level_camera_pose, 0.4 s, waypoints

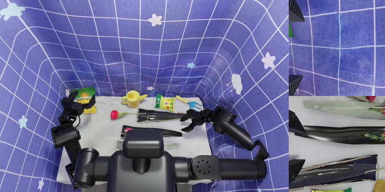R 273 1165 433, -49 87 1, 2 0 100, 60. L -358 973 585, 24 26 94, 97 1 -25, 108. Camera 1235, 1 87 50, 100 -1 0
R568791358451587501502500600060 L410743396524526594597501475108

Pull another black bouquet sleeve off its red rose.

R564791351451587501502501600060
